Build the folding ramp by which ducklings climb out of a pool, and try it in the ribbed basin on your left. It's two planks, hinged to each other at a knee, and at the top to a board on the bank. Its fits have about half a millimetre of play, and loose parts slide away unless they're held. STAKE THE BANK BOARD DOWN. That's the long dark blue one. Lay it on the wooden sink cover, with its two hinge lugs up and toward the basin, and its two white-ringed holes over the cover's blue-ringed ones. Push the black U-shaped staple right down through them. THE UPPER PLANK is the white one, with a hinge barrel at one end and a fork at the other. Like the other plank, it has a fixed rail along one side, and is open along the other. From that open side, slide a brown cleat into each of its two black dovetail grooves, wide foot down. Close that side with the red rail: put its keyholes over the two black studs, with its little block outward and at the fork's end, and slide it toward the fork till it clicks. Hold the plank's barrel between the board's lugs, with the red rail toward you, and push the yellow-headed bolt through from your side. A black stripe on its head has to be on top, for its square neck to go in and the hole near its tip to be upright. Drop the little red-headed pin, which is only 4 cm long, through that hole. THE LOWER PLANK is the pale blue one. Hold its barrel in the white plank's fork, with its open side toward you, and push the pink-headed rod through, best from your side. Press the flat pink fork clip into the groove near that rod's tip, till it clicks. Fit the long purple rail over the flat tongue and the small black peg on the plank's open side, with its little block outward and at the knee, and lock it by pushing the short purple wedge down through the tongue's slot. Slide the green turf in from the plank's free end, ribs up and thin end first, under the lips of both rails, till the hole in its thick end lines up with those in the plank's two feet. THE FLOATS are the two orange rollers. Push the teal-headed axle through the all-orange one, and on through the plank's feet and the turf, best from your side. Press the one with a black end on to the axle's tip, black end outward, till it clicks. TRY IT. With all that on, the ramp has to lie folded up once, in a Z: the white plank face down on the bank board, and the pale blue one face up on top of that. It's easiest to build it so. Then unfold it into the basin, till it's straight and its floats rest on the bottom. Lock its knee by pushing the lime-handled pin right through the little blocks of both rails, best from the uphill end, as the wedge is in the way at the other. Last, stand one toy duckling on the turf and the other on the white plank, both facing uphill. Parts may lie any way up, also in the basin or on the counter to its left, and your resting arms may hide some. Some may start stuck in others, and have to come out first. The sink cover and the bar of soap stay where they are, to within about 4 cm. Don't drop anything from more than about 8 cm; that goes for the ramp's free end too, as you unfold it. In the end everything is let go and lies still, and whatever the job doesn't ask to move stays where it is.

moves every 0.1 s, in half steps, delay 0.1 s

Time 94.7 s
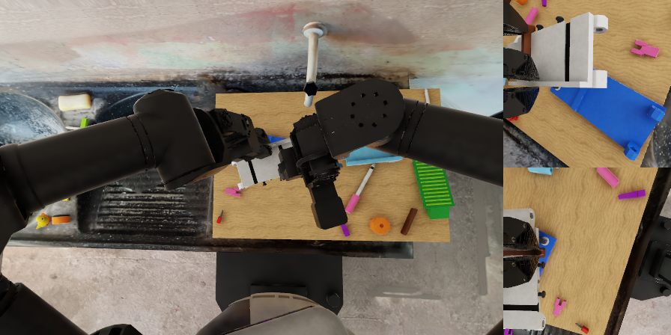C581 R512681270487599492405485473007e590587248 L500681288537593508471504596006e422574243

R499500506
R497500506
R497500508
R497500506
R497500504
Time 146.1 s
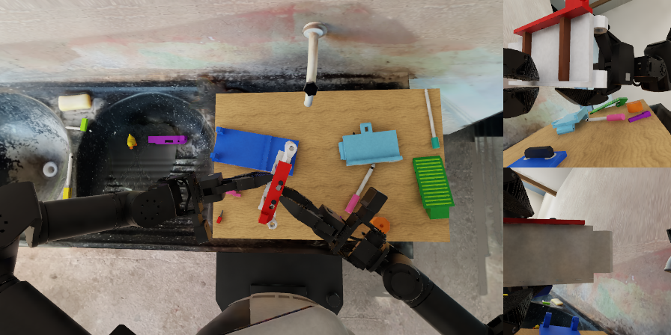C581 R502671262418479554494596529092e615663169 L503680270598500518495596529006e391613233

R494500501
R496500503
R496500503
R494500501
R494500501
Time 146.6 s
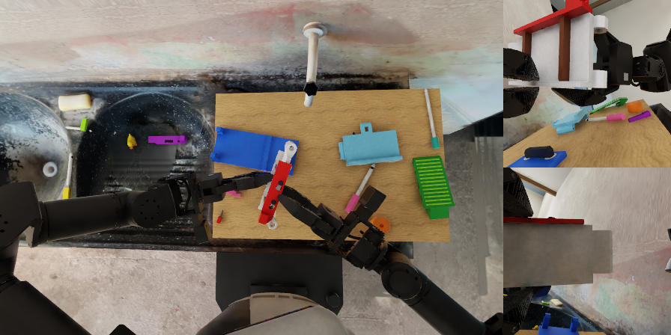C581 R501671263418479554494596529092e614664169 L503680270598500518495596529006e391613233

R494500501
R494500503
R494500501
hold
hold
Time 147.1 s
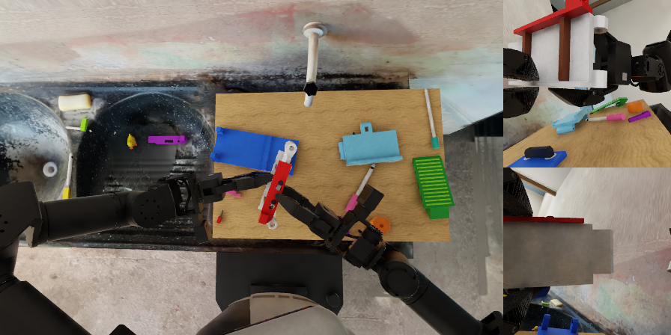C581 R500671263418479554494596529092e613664170 L503680270598500518495596529006e391613233

R498500500500500498460
R498500500500500498460
R500498500502500500460
R500498500502500500460
R500498500500500500460
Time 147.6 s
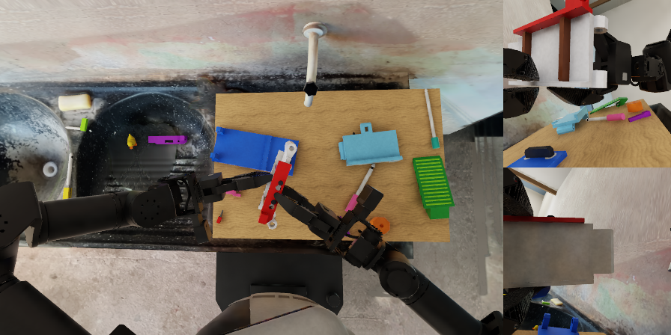C581 R499671263418479554495596529088e613664170 L503680270598500518495596529006e391613233

hold
hold
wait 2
L500500500500500500514
L500500500500500500513
L500500500500500500511
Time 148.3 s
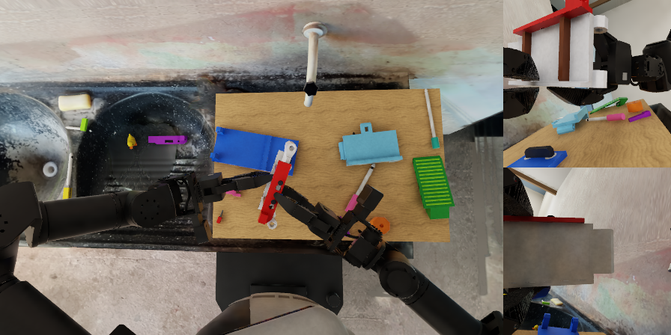C581 R499671263418479554495596529088e613664170 L503680270598500518495596529011e390613233

hold
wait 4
L494500499
L488500498
L484502498
L484502498
